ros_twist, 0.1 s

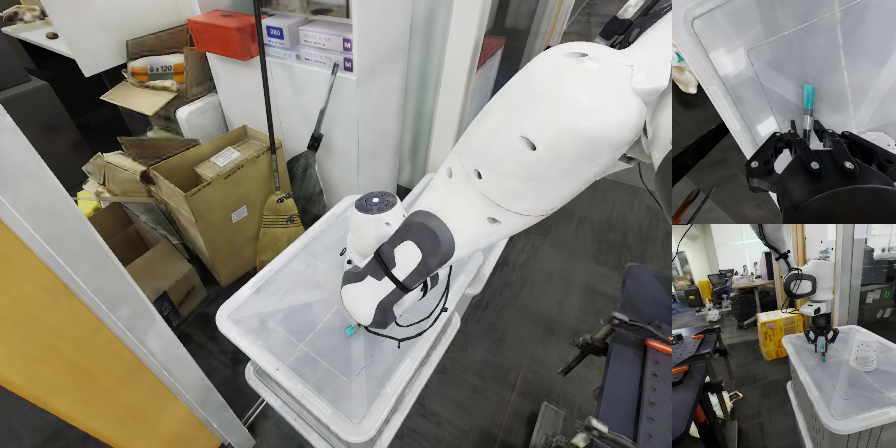R 597 34 26, -1 0 -100, 92 -39 0, 39. Camera 389 405 729, 45 -56 -70, -81 -58 -5

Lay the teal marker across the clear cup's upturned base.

twist: {linear: {x: 0.000, y: 0.000, z: 0.000}, angular: {x: 0.00, y: 0.00, z: 0.00}}
gripper: {position: 0.038}
